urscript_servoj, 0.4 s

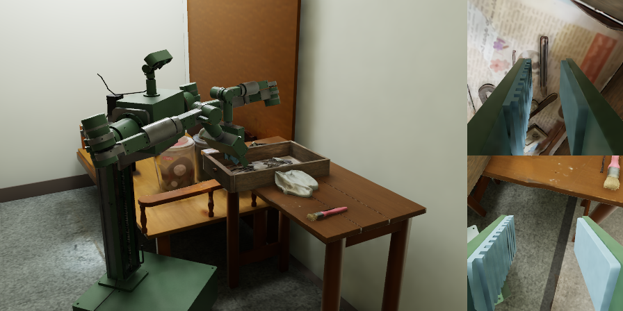R joints 19 42 0 -107 108 60 -3, 454 -200 236, 29 57 -77, 89 -45 0, 39. L joints -13 67 -8 -135 -107 90 -3, 252 212 87, 0 0 -100, -93 36 0, 18. Camera 944 -1614 804, -32 88 -34, 94 34 0
servoj([0.3333, 0.7346, -0.0035, -1.8707, 1.8912, 1.0400, -0.0540]) # right
rq_move(141) # right
servoj([-0.2232, 1.1771, -0.1377, -2.3623, -1.8727, 1.5771, -0.0469]) # left
rq_move(202) # left

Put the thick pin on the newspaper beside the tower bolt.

rq_move(143) # right
servoj([-0.1390, 1.1672, -0.0278, -2.4043, -1.7132, 1.5300, -0.0633]) # left
